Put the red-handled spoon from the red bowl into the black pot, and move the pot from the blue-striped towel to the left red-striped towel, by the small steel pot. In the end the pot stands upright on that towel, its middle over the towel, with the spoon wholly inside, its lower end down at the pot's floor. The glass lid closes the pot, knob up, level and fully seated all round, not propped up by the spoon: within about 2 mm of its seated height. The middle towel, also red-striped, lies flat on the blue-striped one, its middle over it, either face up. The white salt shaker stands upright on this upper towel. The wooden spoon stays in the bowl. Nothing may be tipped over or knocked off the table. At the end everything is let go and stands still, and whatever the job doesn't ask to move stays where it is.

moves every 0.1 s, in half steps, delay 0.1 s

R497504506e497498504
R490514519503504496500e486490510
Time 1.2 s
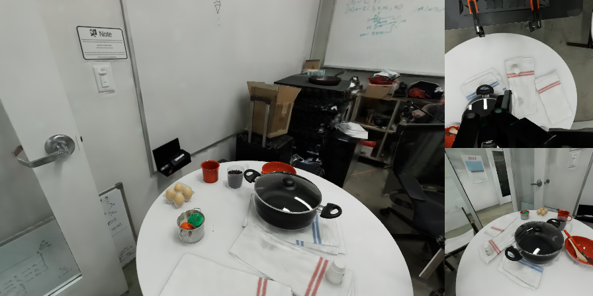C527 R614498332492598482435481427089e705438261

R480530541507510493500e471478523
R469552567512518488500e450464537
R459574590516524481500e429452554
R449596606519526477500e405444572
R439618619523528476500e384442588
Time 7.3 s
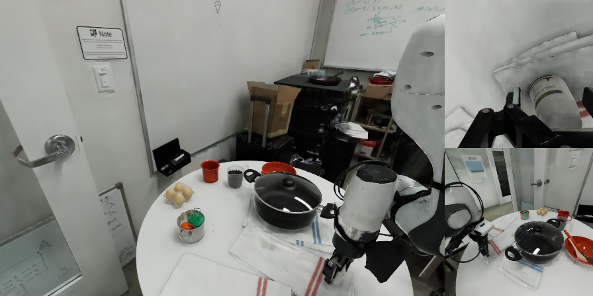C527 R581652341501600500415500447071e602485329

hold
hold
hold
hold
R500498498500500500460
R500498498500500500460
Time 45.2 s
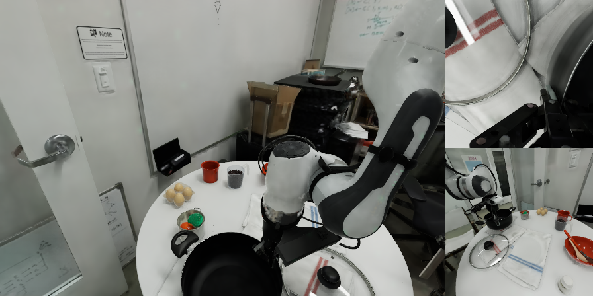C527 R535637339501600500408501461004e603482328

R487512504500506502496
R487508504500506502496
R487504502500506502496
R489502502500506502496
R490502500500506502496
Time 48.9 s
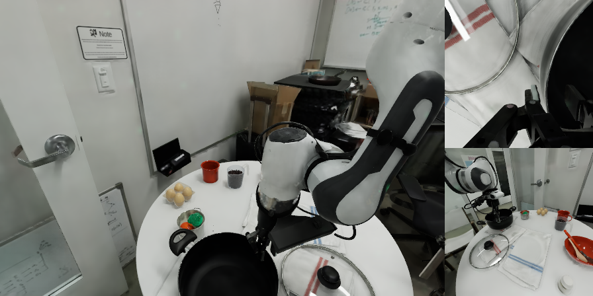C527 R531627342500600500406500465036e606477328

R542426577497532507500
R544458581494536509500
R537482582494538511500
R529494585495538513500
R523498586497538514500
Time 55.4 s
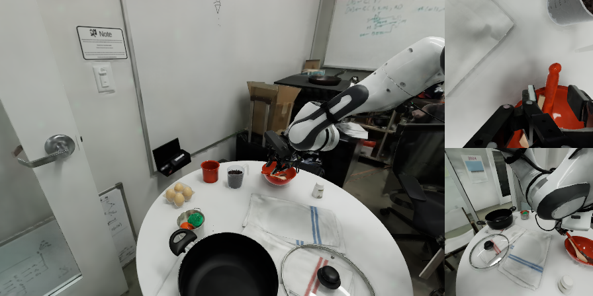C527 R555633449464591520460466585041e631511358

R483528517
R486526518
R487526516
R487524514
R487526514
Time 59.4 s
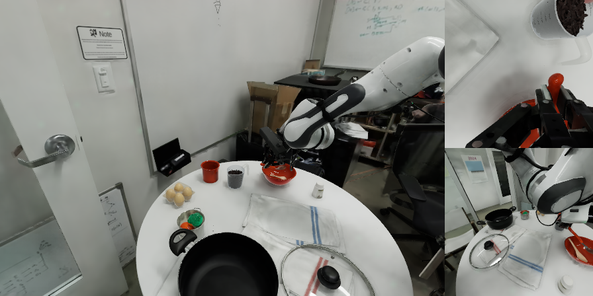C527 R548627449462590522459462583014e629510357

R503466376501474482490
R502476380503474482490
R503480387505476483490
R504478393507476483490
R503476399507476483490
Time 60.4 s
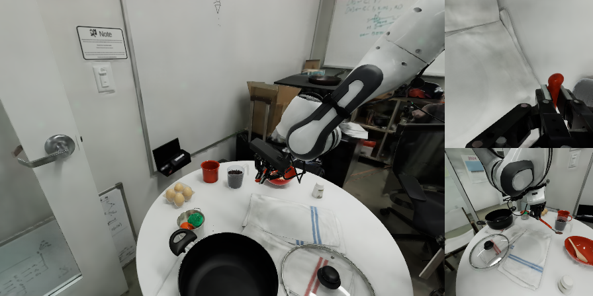C527 R536622411470594513430469565014e619487347

R499472406509478485490
R499472408509480485490
R499470408507480485490
R499470410507482487490
R499470410507482487490
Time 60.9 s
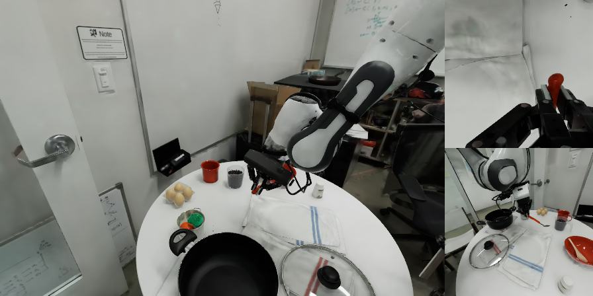C527 R530620393474596511419472551014e613481339

R501472411507482485490
R501472411507482485490
R501472411507482485490
R500472413507482485490
R502472413507482485490
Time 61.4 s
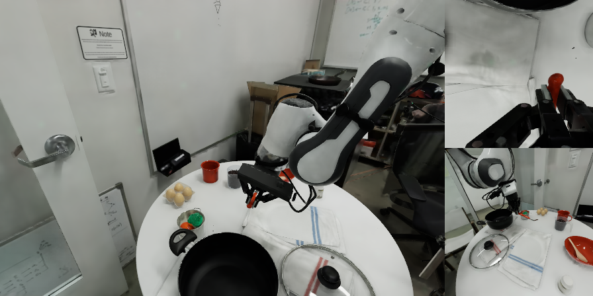C527 R523619375478597510410476537014e607477330

R502472415507482485490
R499470416507482485490
R499470416507482485490
R499470418507482485490
R497472418507482485490
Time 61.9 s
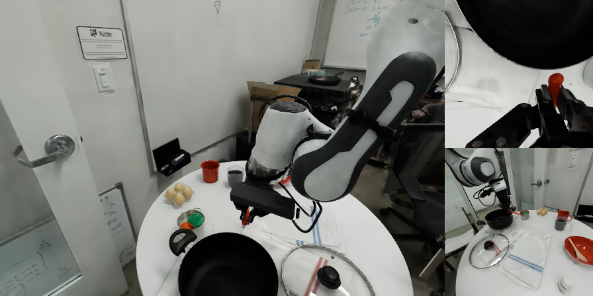C527 R517617357484598510404482523014e602474320

R497472420507482485490
R496474422507482485490
R492474423509482485490
R488474424508482487490
R483474426508482487490
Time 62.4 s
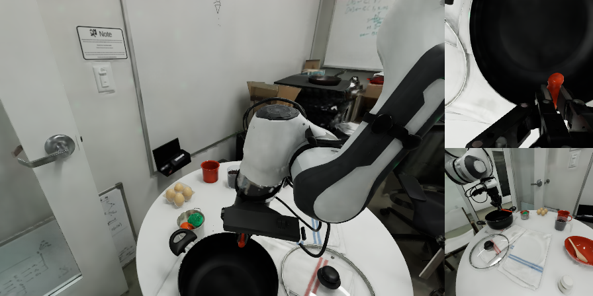C527 R513615339490599509401489507014e599472311

R483476428508482487490
R481488429509480485490
R481498429509478485490
R479524437508480489490
R479548447508484491490
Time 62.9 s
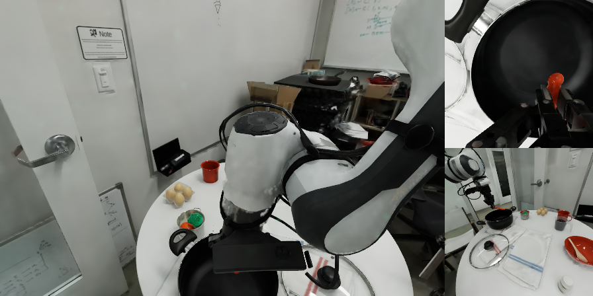C527 R508614322496599511400497492014e596472303

R484576466505492495490
R487594483505496497490
R490602500
R488604510
R485574515506502503490
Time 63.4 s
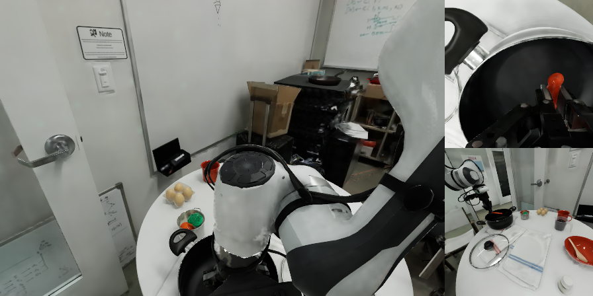C527 R508627314500599511401502486014e592482300

R485566515505504505490
R483556515507504505490
R485552514507502505490
R486542512505502505490
R488538512505502505490
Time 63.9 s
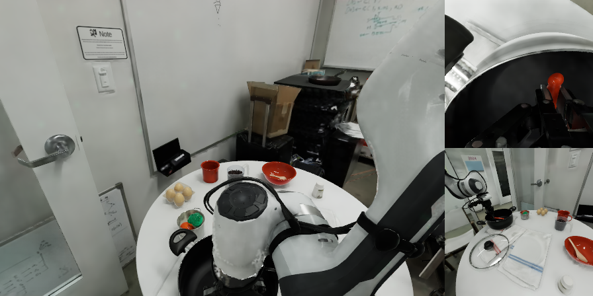C527 R507639314501599512401502486014e589493300

R488532512505502505490
R488528512505502505490
R490526512505502505490
R490524512505502505490
R492522513505502505490
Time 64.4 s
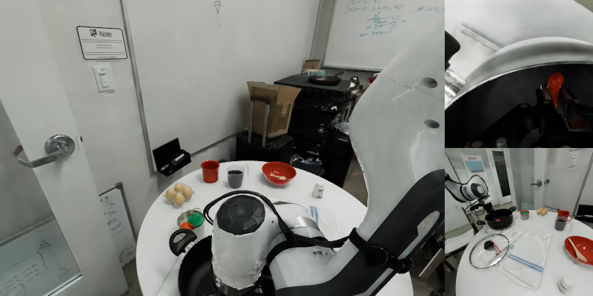C527 R507645314500599511401502486014e588498300

R492522513505502505490
R492518513505502505490
R492512511505502505490
R492508511505502505490
R492504511506502503490
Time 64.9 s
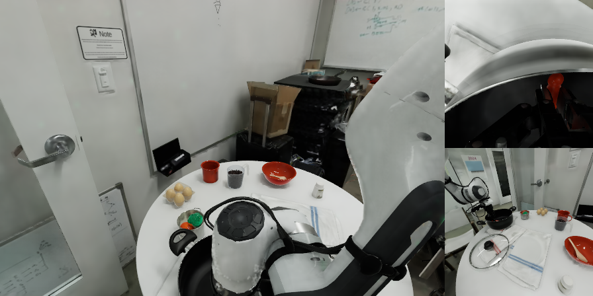C527 R507648314500599511401502486013e588501300

R494504511506502503490
R494504509506502503490
R497504507506502503490
R497502506
hold
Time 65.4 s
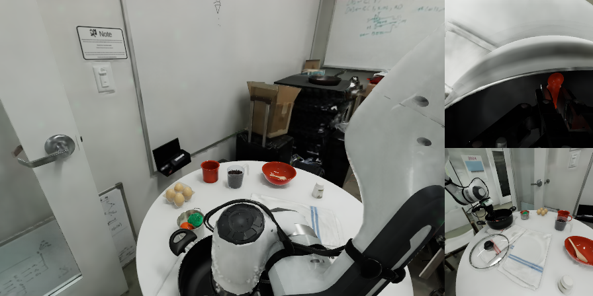C527 R506648315499599513401501487013e588502300

hold
hold
hold
hold
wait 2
R502498500500500500519
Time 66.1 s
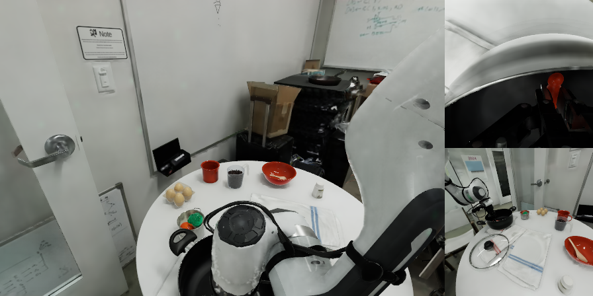C527 R506648316499599514401500487013e588502299

R502498500500500500519
R502498500500500500519
R502500498500500500510
hold
hold
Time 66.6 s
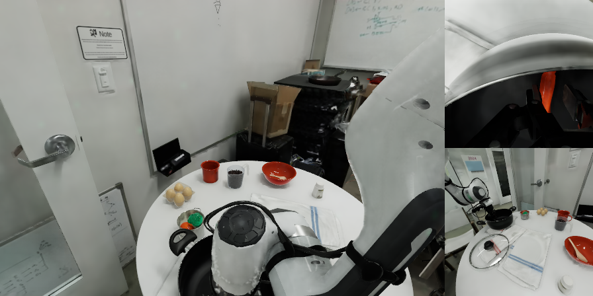C527 R506648316498599514401500487032e588502299

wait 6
R502468500
R502438500
R507392503
R518354503
R547352511497496495500
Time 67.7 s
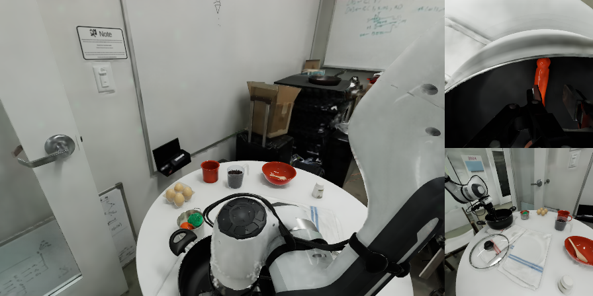C527 R504642316497599515401499487032e589497299

R576366516495492493500
R606404522494486491509
R618436522492480490509
R620460521489478494512
R615474518489476496500
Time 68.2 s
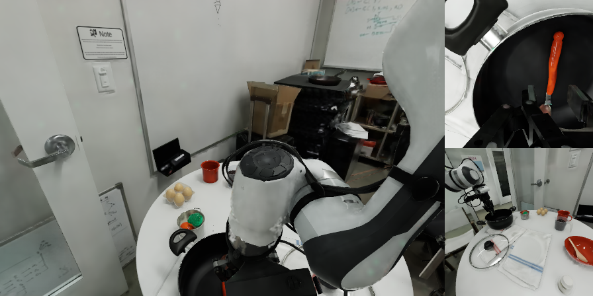C527 R514624321498599514401500483041e594477302

R611478517489476496509
R607478518491476496500
R603476517491476496508
R598474518492476499500
R598472520492478499508
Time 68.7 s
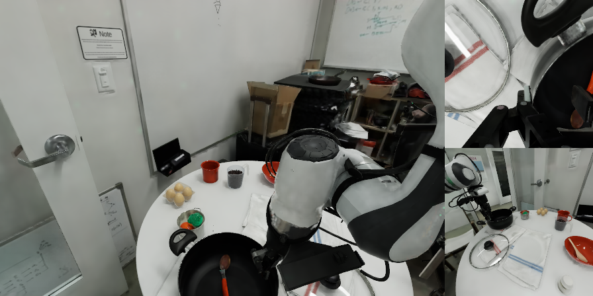C527 R534624326499600510404502472052e600468309

R596472520492478499500
R596472522492478499508
R595474524492476499505
R593474526492476499508
R591476525492476499500
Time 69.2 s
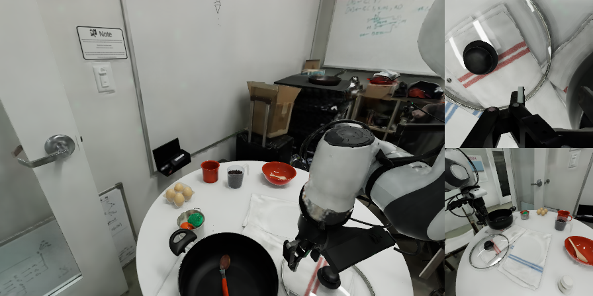C527 R552623331500600506408502462063e607463315

R564476516494482501500
R554476514494484501504
R548476513496484501500
R544478512496484499500
R536480513498486500500
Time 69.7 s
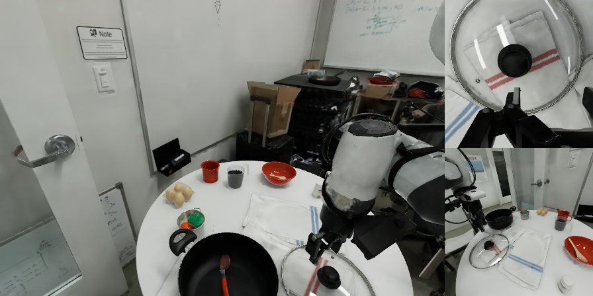C527 R565623334500600502411501454071e612459321

R530480514498488502500
R524480513498488502500
R522482514498488502500
R520482514498490502500
R518482514500490502500
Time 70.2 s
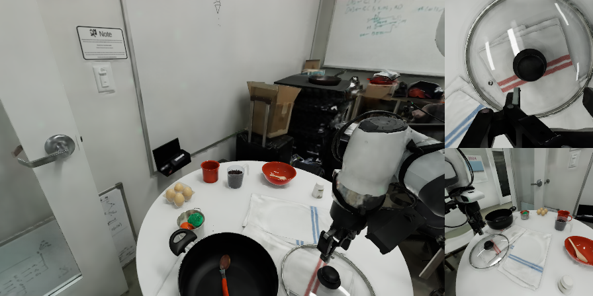C527 R571622336501600501413501451071e615458323

R516482511500490502500
R516482511500490500500
R512482512500490500500
R508482514500492500500
R504484513500492502500
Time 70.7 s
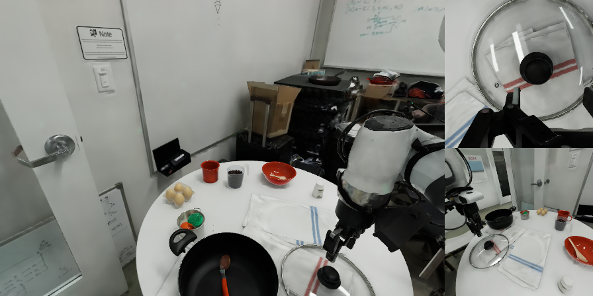C527 R574622336501600500414501449071e616457324

R500484512500494502500
R498484510500494502500
R496484509500494502500
R499486508
R501490504
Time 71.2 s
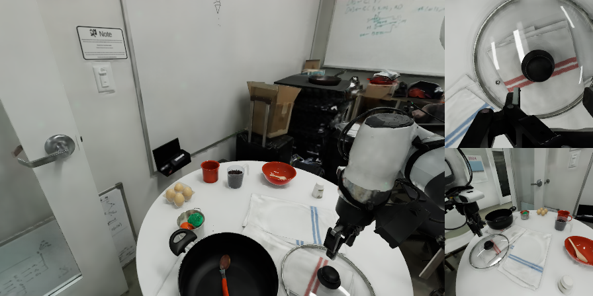C527 R574621337500600500415500447071e618457325

R502494500
hold
hold
hold
hold
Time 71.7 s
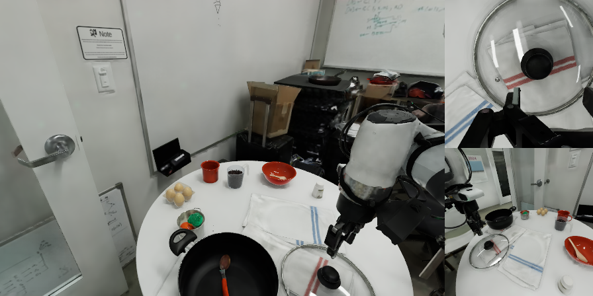C527 R574620337499600499416499446071e619456325

hold
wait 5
R498526502
R500552502502500502500
R500580502
R496602501501500506500
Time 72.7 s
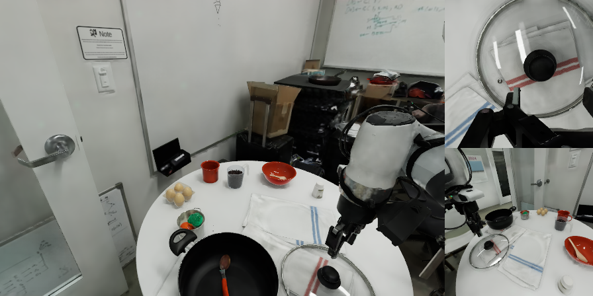C527 R575621338500600500416500446071e617457325

R492590500501502506500
R490590500
R489582502
R487576504
R489562504
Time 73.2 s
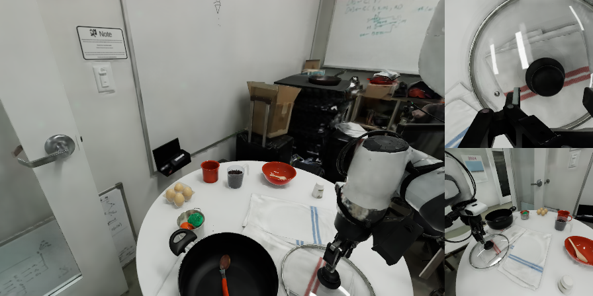C527 R576634337499600500416499445071e609467325

R489556504
R491550504
R491546504
R493544503
R493542503
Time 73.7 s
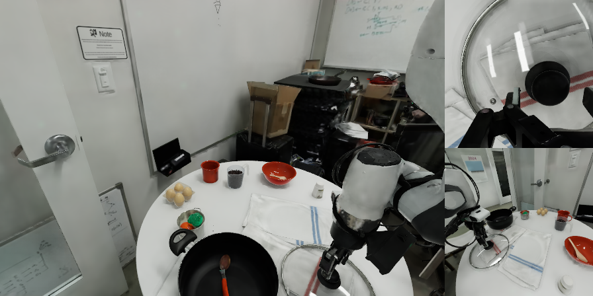C527 R575640337499600500416499445071e605474326

R493542503
R493542503
R494536501
R496530501
R496524501
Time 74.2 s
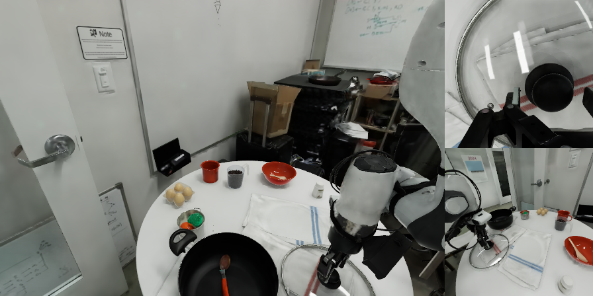C527 R575644338499600500416499445071e604478326

R496520501
R496520501
R498518500
R500514500
R500508500
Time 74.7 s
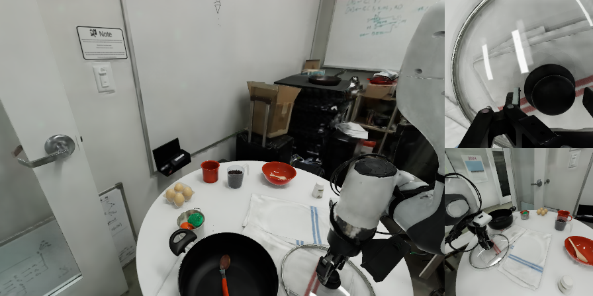C527 R574646338498600500415498447071e602480325

hold
hold
R500496500
R500496500
R500496498
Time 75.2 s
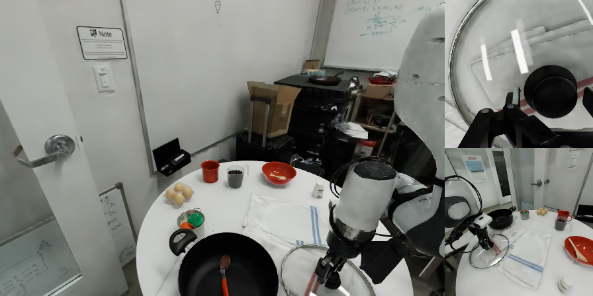C527 R574647338498600501415498447071e602481325

R500496498
R502496500
R502496500
R502496500
R502496500
R502496500498500500460
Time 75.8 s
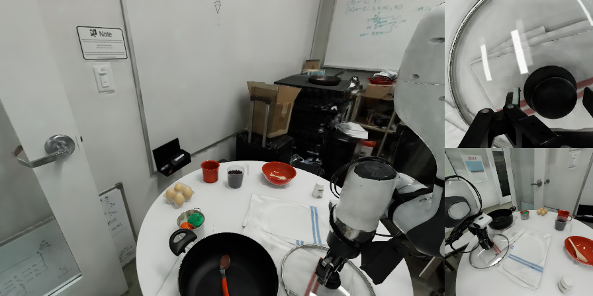C527 R574647338498600500416498447071e602481325

R502496500498500500460
R500496500500500500460
R500496500500500500460
R502498498498500498460
R503502496498500498460
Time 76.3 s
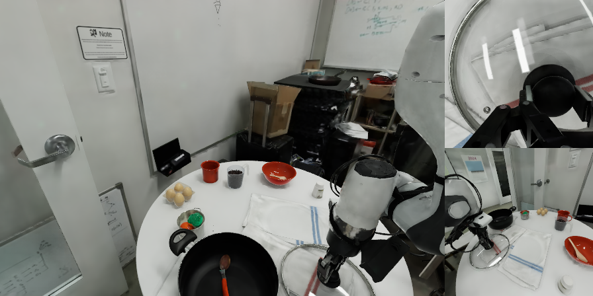C527 R574647338497600501416498446046e602481326

R503502496498500498460
R500500498500500500460
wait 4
R500472498
R500444498
R500398498
R500356500
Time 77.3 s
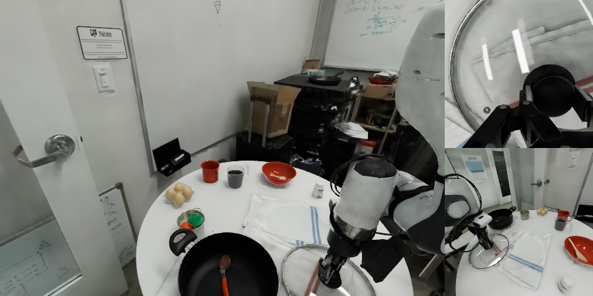C527 R574645337498600500415498447046e604478326

R497324504
R503354505
R505350505
R488366498
R467372494
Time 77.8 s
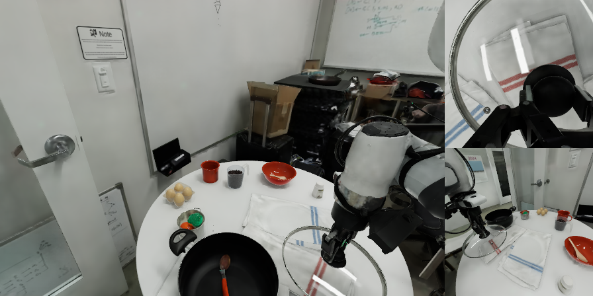C527 R572624338498600500415498448046e615460325

R442396493
R428418493
R418448491500498500490
R408470493
R399484497
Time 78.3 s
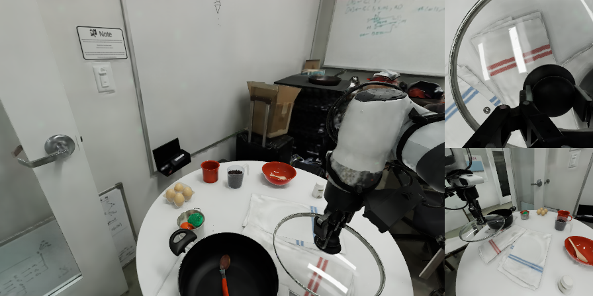C527 R562609335499600500415499447046e623451323

R394494500
R391504498500498500490
R387508495
R384510490
R382510490
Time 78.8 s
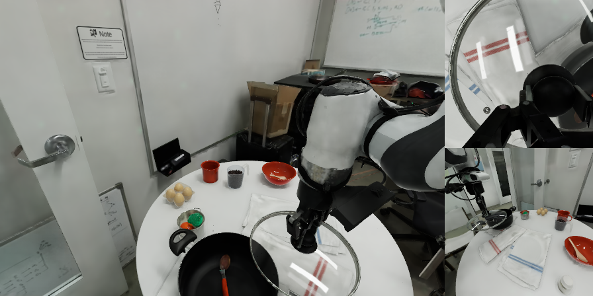C527 R546607333500600501416500446046e619454322

R382510490
R381508492
R381508492
R382508490
R380510490
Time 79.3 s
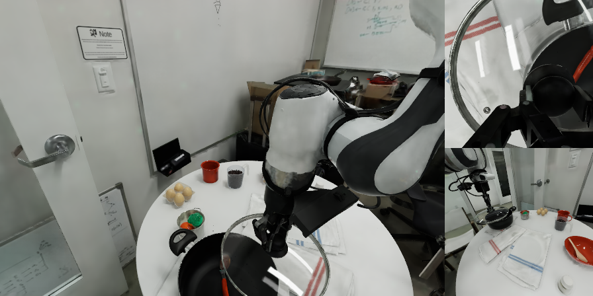C527 R529608331500600501416500446046e611461322

R382510488498502500490
R408510491
R414510490
R422510491
R426510492
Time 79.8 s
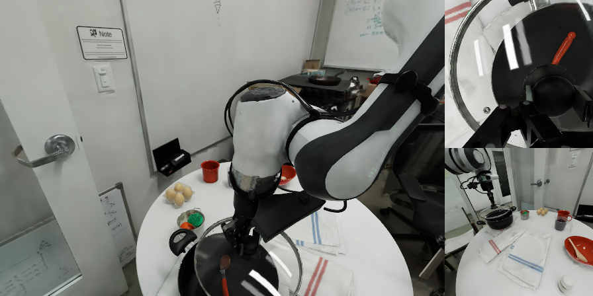C527 R514608330501600501416501446046e605469320

R436508492
R449516492
R461522493
R469524494
R472524495
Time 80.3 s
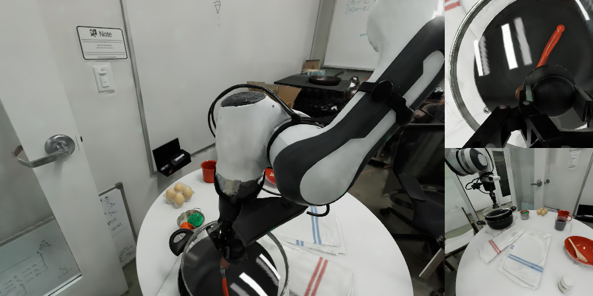C527 R508610329501600501416501446046e602475320

R474522497
R472520497
R472520497
R474514497
R478510498
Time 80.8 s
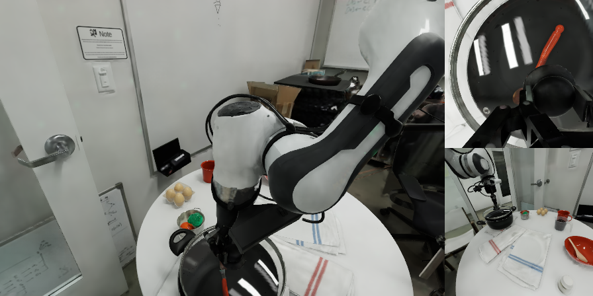C527 R507614329501600500416500447046e600478320

R480504498
R480502500
R480500500
R482500501
R484502499
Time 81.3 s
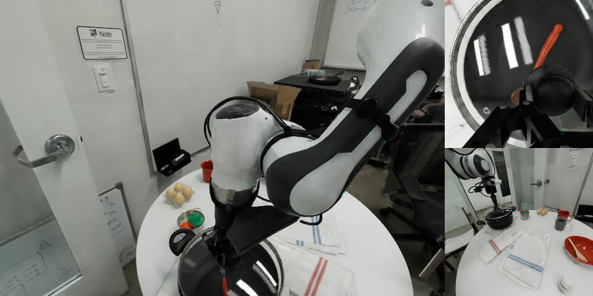C527 R506615329500600500415500447046e600479320

R490502498
R496502499
hold
hold
hold
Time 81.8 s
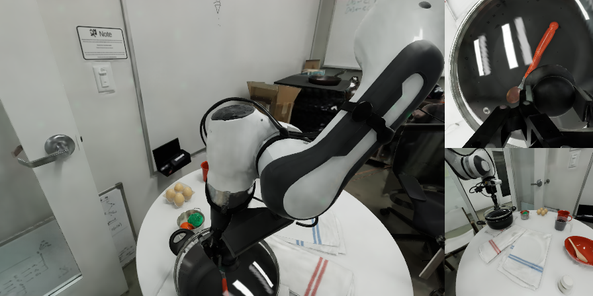C527 R504615328500600500416500446046e599480319

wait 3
R502508500
R502516502
R502522502
R502524502
R497524504
